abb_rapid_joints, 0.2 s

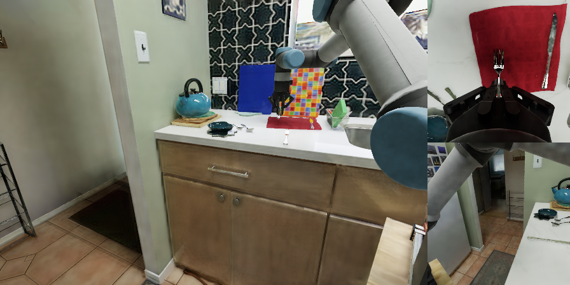R joints -226 -41 61 -110 -90 23, 646 -471 70, 0 0 -100, -93 -36 0, 6. Camera 137 523 285, 67 -66 -33, -71 -70 -3
MoveAbsJ [-225.7,-41.4,61.3,-110.1,-90.2,23.1], vmax, fine, tool0;
g_MoveTo 6.0;

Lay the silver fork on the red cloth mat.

MoveAbsJ [-225.0,-30.9,42.7,-101.6,-89.7,22.7], vmax, fine, tool0;
g_MoveTo 0.0;
